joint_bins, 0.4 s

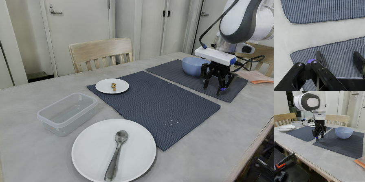R joints -17 23 -1 -142 0 166 77, 446 -147 21, 1 0 -100, 99 -11 1, 60. Camera 194 504 324, 66 -59 -47, -65 -76 5

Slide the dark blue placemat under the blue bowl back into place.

127 139 129 145 129 122 116 174
